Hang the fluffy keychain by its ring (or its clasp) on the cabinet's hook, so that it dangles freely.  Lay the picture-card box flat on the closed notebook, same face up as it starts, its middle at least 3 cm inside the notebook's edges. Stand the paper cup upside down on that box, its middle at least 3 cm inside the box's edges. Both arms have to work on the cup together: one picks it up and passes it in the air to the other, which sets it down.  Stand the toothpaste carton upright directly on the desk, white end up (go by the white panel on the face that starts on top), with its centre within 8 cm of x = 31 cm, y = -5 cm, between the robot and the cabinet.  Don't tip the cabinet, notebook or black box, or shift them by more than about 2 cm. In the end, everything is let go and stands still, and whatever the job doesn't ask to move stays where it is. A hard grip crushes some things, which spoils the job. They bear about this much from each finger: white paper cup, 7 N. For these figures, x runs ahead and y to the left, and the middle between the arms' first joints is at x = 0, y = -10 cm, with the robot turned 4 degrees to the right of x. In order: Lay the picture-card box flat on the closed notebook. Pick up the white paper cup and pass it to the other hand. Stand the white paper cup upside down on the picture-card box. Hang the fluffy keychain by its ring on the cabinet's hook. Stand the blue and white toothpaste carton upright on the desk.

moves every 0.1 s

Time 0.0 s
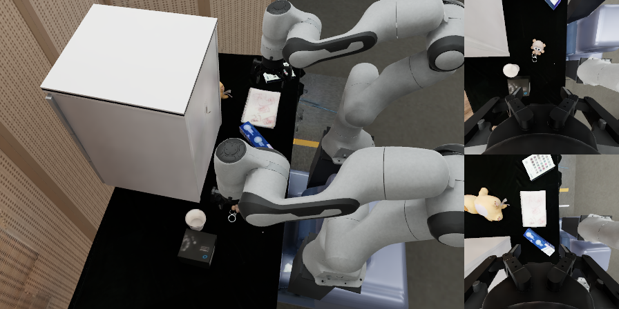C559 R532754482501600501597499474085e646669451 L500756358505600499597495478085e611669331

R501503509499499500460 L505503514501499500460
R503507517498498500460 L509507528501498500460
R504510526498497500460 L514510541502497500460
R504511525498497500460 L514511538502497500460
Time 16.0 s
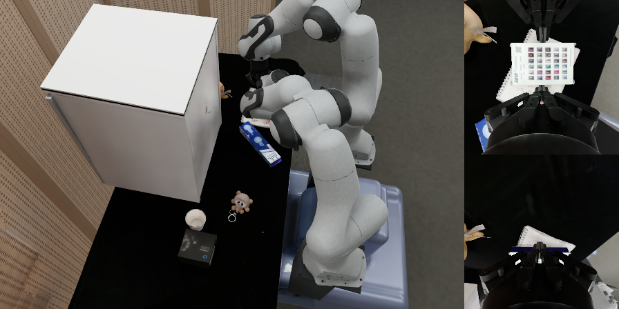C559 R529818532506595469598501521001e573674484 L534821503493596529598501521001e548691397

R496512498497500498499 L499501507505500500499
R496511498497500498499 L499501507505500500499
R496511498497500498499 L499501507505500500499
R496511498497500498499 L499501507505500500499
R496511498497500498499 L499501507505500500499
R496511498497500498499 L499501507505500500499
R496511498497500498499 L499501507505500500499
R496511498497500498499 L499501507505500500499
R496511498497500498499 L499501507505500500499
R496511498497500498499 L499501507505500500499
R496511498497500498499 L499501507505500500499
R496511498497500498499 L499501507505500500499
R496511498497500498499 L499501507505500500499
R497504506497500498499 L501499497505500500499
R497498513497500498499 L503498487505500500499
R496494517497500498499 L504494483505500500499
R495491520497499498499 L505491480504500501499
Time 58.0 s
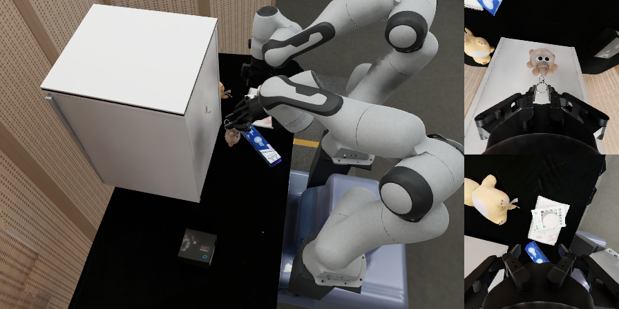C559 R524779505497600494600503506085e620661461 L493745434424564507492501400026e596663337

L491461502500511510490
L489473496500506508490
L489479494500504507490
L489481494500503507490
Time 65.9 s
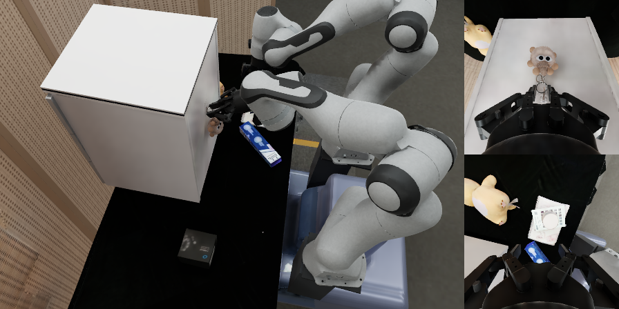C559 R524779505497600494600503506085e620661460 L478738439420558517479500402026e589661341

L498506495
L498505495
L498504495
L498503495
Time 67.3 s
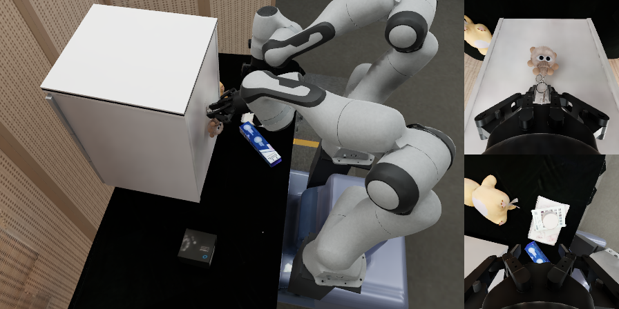C559 R524779505497600494600503506085e620661460 L478739439420558516480500402026e588661342

L498501495499499500524
L498501495499499500524
L499500496499500501514
L501498499
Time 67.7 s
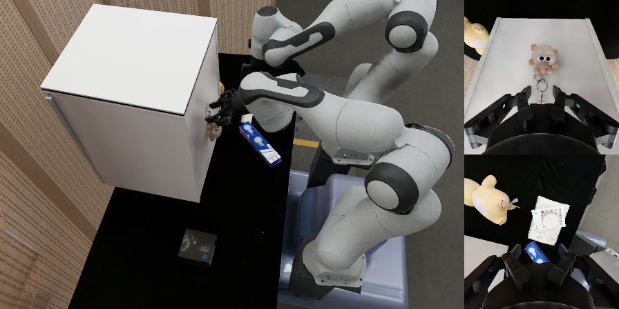C559 R524779505497600494600503506085e620661460 L477740438420558515481500402050e588661342

L503497500
L503497500
L503497500
L503497500
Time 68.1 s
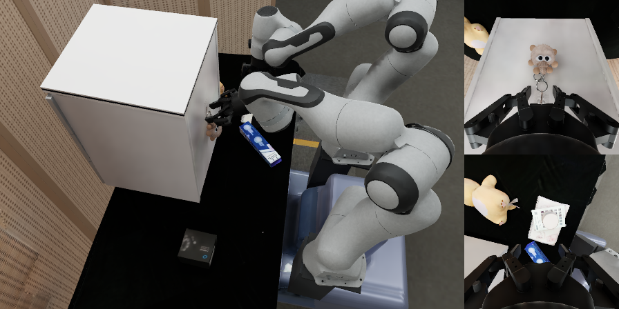C559 R524779505497600494600503506085e620661460 L477740438420558515481500402050e588661342

L503497500
L503497500
L503497500
L513490498
L523483496
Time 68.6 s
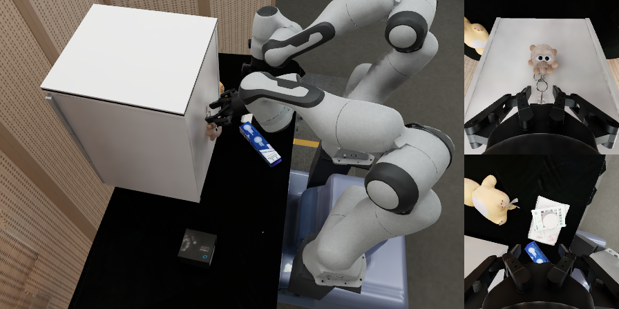C559 R524779505497600494600503506085e620661460 L477740438420558515481500402050e589661342

L534476491500500500500
L545469485500501499500
L550467480
R500504486501496499500 L543476466498502497500
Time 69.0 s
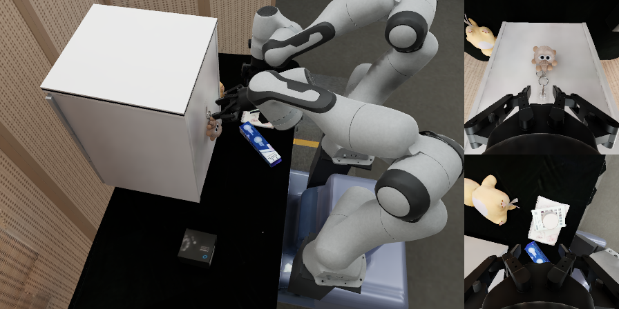C559 R524779505497600494600503506085e620661460 L484734437421559515481500402050e594662337

R501508471503492499500 L533487455498503495500
R503511458505489498500 L525498447498504492500
R504510464504491499500 L520502458499504493500
R506510461505491499500 L520505461499505492500
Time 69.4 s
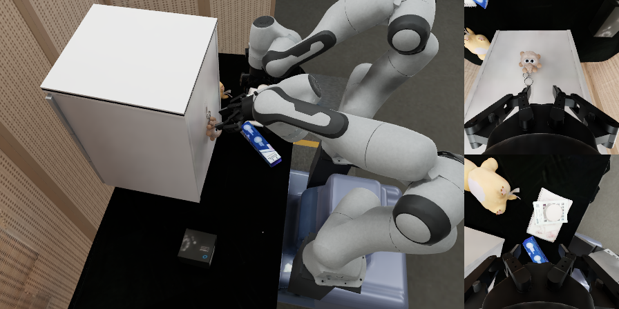C559 R523782495500600497599500515085e620661459 L486732424424563514481498402050e600665326

R507510460506490500500 L520507464499506491500
R507511456506489499500 L519508461499506490500
R506509464505492500500 L519506469500506492500
R506509463505491500500 L520506468501506492500
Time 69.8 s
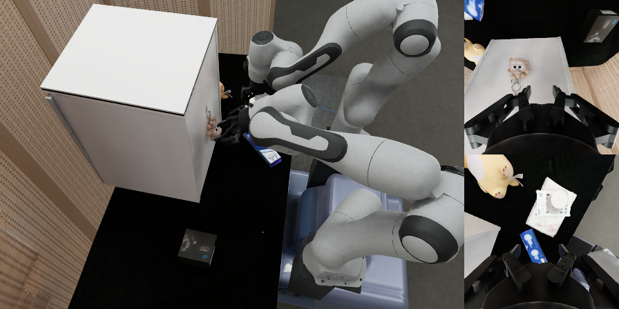C559 R524784484503600502597497524085e621661457 L485735414429569514478497402050e602668318

R506509462506490500500 L521507466500506491500
R506511457506489500500 L521509461500507490500
R505509465505492500500 L521506470501506492500
R506509464505491500500 L521507470501506491500
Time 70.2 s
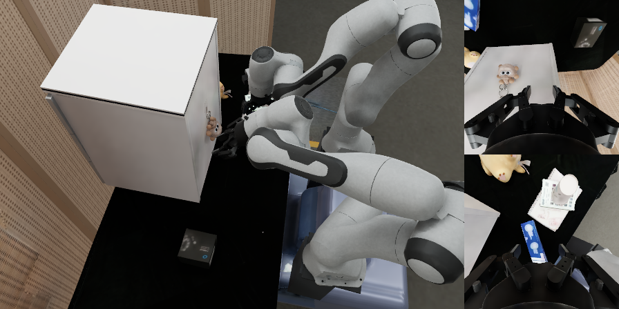C559 R525787473504600508594494533085e622661455 L484737403434574513476496403050e604671311

R506510463505490500500 L522509469501507490500
R506511458506489500500 L521511465500508489500
R505509466505491500500 L521508475502508491500
R505513465505491499500 L522509475502508491500e507531454
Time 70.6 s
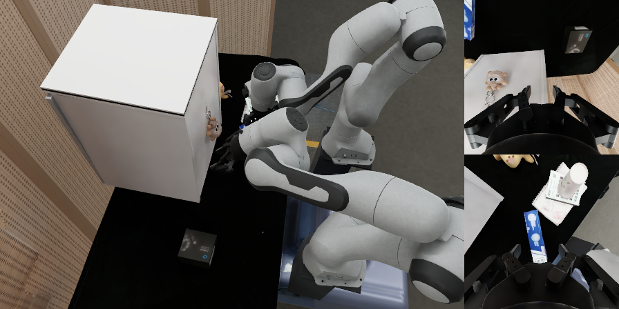C559 R526789462504599513590491542085e622662454 L484739391439579512475495403050e606675303

R505518465505490499500 L523510474502508490500e507534454
R505521462505489498500 L523511473502509489500
R504521468504491498500 L522509481503509491500
R505526477502493498500 L523508486503509491500
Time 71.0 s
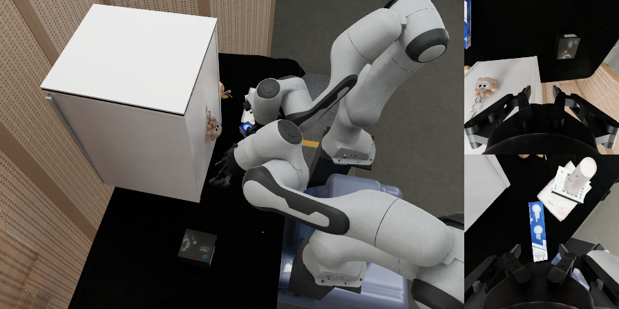C559 R527792453503598520586488550085e621662453 L483742380445583511473495404050e607680297

R505529486501495498500 L523508491503508492500
R506531492501496498500 L523508493503508492500
R506530493500496498500 L522508496504508493500
R505526493500497498500 L521507499504508493500
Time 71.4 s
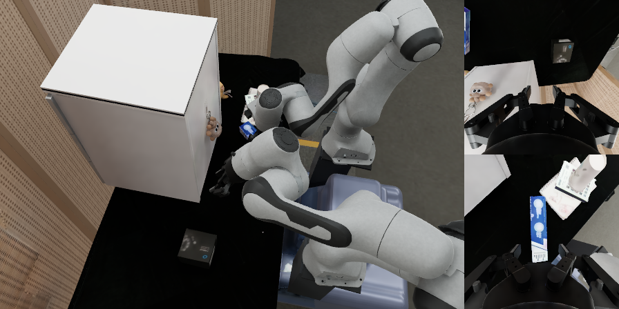C559 R529798451503598522583486554085e616661453 L484743374449586510471494404050e608683293

R504522494 L521506501505508494500
R503519495500498498500 L520505503505508494500e502523475
R502518496 L520505503505508495500e501523475
R502518497 L520505504504508495500
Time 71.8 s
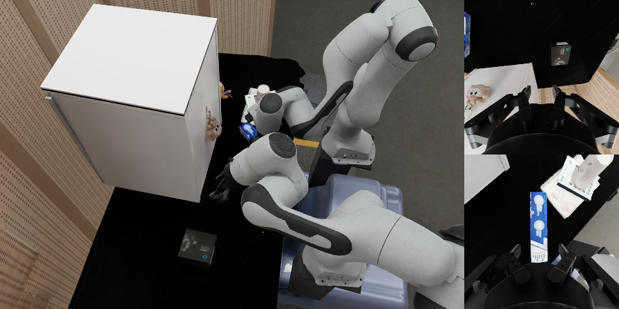C559 R530802450503597522582485555085e613661453 L484744370452587510471495404050e608684292

R503519497500499499500 L520504505504508495500
R502516497 L520503509504508496500
R502514497 L519502511504508497500
R501511497 L519501513505508497500
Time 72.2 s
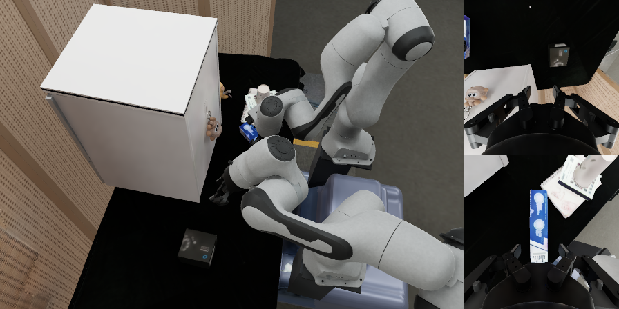C559 R531804450503597523582484556085e611661453 L484745368453588510471495405050e609685291

R500509498 L518502514504508497500
R500509498 L518502514504508497500
R500509498 L518502514504508497500
R501508498 L517501513505506497500
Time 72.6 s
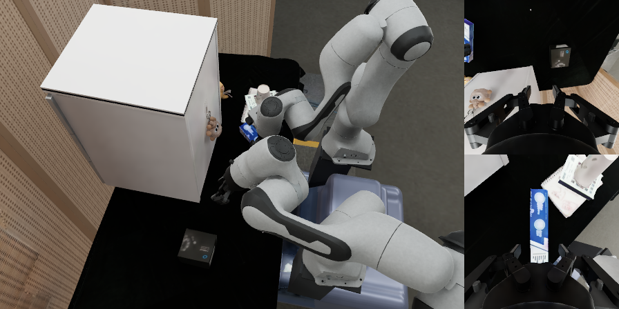C559 R531805450503597523581484556085e609661453 L486745370455588512467496406050e608686289

R501506499 L513499509505504498500
R500504499 L508497504504502500500
L503497501
R498499500 L500498499
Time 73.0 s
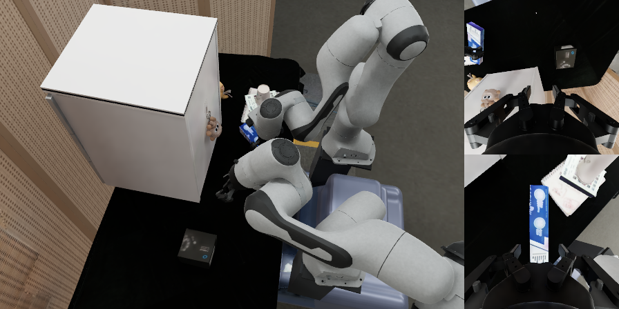C559 R531807449504597522581484556085e607661453 L489745372456588518463501407050e609690285

R498497500
R498497500 L498501498
R498497500 L497501498
R498497501 L497501498
R499498501 L497501498
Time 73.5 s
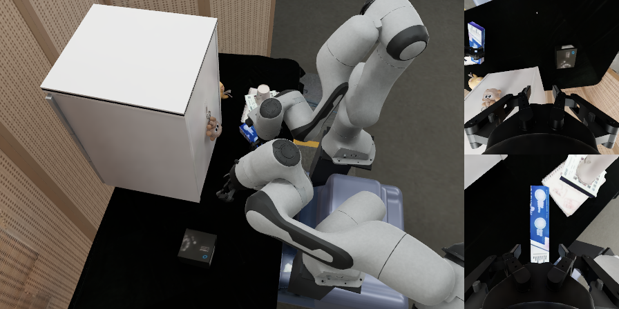C559 R531806449504597522581484556085e607661453 L490745372456588518463501407050e609691285

R500498501 L497501498
R500498501 L497501498
R501499501 L497501499
R501499501 L498501499
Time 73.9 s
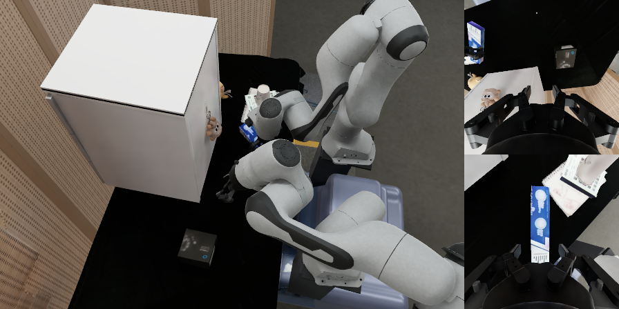C559 R530806449504598522581484556085e607661453 L489745372456588518464501407050e609691285

R501499501 L498501500
R501499501 L498501501
R501499501 L498501501
R501499501 L498501501
L498500501
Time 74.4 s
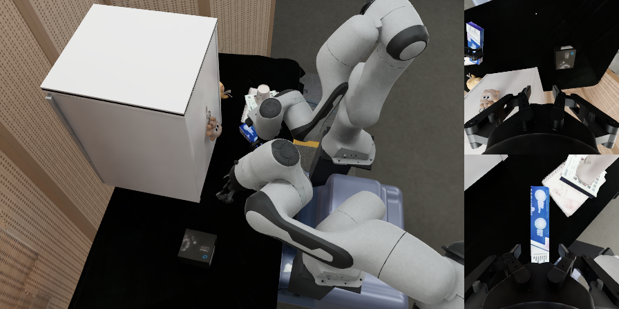C559 R531806449504597522581484556085e607661453 L489745372456588517464500407050e609690286

L498499501
L498498501
L498497501
L498497501
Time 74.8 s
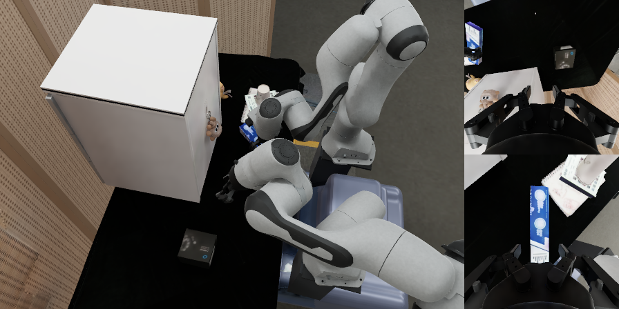C559 R531806449504597522581484556085e607661453 L489745372456588517464500407050e609690286

L499498501
hold
hold
hold
R500513503
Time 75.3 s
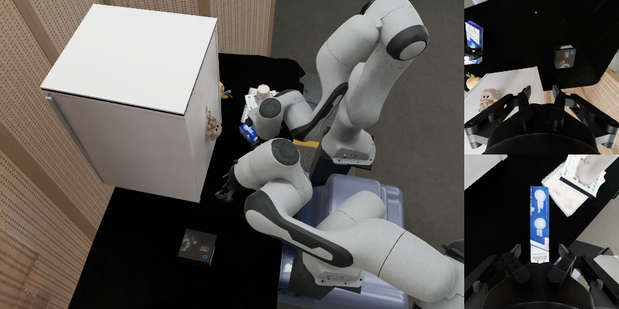C559 R531806449504597522581484556085e606661453 L489745372456588517464500407050e609690286

R500528506
R501541507
R503553505497501499500
R506554500495501497500
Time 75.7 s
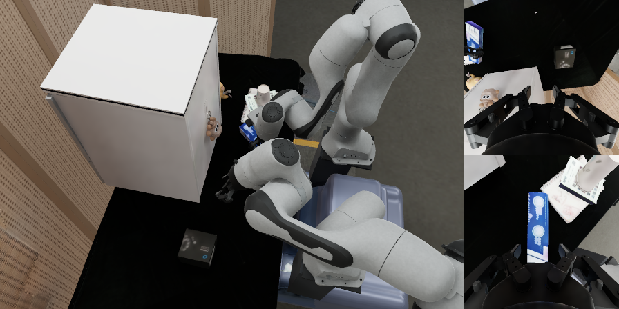C559 R530812455500596528581483557085e599662455 L489745372456588517464500407050e609690286

R506550495494501496500
R502537491493502497500
R498525490494502498500
R496517490495502499460
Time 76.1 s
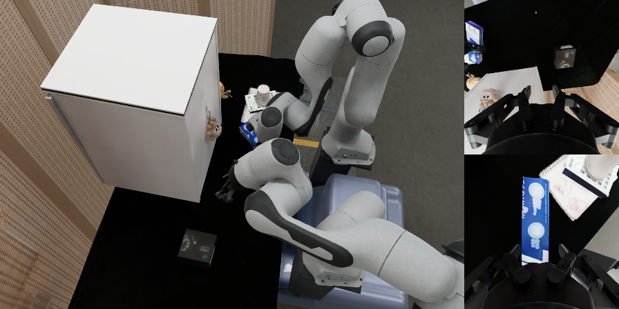C559 R532821455503597526581483556084e588664459 L489745372456588517464500407050e609690286

R497512491496501499460
R498510491496501499460
R499510492496501499475
R501511492496501499490
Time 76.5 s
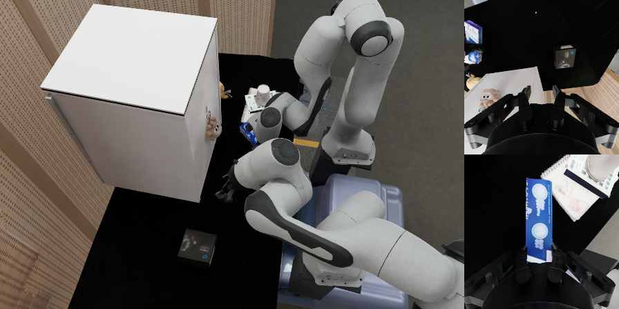C559 R531821455502597526581483556046e587664459 L489745372456588517464500407050e609690286

R502510492496501499500e487504504
R502510491496501499500
R502510491496501499500
R502510491496501499490
R502510491496501499490
R502510491496501499490
